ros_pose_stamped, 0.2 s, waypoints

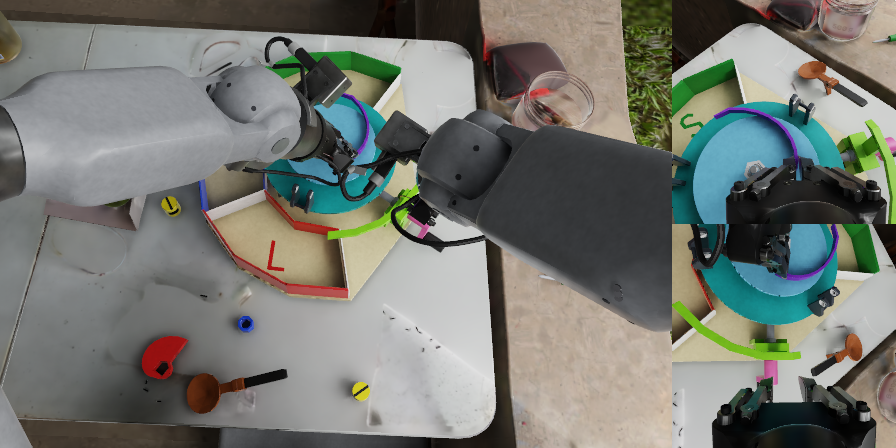R 459 -144 159, 32 -1 -95, 80 -54 28, 28. L 541 -39 129, 33 -38 -87, -75 -66 1, 4. Camera 122 -27 896, 37 1 -93, 4 -100 0
right_pose: {position: {x: 0.4588, y: -0.1435, z: 0.1592}, orientation: {x: 0.866, y: 0.473, z: 0.141, w: 0.085}}
right_gripper: {position: 0.0277}
left_pose: {position: {x: 0.5407, y: -0.0386, z: 0.1293}, orientation: {x: 0.880, y: -0.399, z: 0.235, w: 0.110}}
left_gripper: {position: 0.0040}

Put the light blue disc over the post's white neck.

right_pose: {position: {x: 0.4588, y: -0.1435, z: 0.1590}, orientation: {x: 0.866, y: 0.473, z: 0.140, w: 0.085}}
right_gripper: {position: 0.0267}
left_pose: {position: {x: 0.5407, y: -0.0376, z: 0.1236}, orientation: {x: 0.880, y: -0.398, z: 0.234, w: 0.111}}
left_gripper: {position: 0.0000}
